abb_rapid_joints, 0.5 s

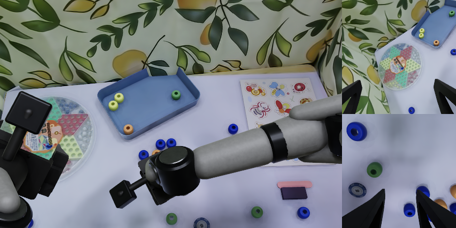R joints -56 23 -89 -124 -12 73 -58, 268 36 87, -3 1 -100, 93 35 -2, 39. L joints -145 106 -126 -141 74 44 9, 282 239 368, 80 -2 -59, -34 -83 -43, 89. Camera 12 48 827, 53 -7 -85, -13 -99 0
T_ROB_R: MoveAbsJ [-56.0,23.3,-89.3,-124.1,-11.9,73.5,-58.2], vmax, fine, tool0;
T_ROB_R: g_MoveTo 39.1;
T_ROB_L: MoveAbsJ [-145.2,105.5,-125.9,-141.0,73.8,44.4,9.1], vmax, fine, tool0;
T_ROB_L: g_MoveTo 89.2;

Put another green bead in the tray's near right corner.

T_ROB_R: MoveAbsJ [-52.2,24.6,-95.2,-129.3,-12.6,80.6,-50.7], vmax, fine, tool0;
T_ROB_R: g_MoveTo 40.4;
